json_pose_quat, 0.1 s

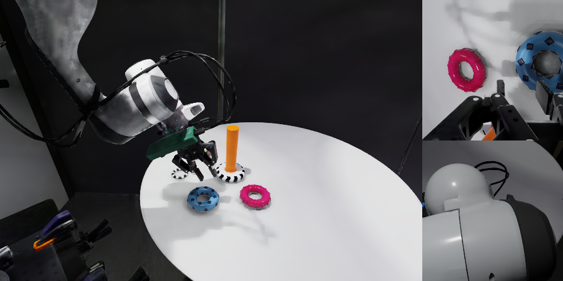R 542 -109 99, 28 -38 -88, -50 73 -47, 42. Camera 185 -493 500, 61 63 -48, 71 -70 -1
{"arm": {"position": [0.542, -0.109, 0.099], "rotation": [0.078, -0.291, 0.926, -0.229], "gripper": 0.042}}

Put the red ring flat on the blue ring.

{"arm": {"position": [0.574, -0.131, 0.091], "rotation": [0.064, -0.305, 0.931, -0.190]}}
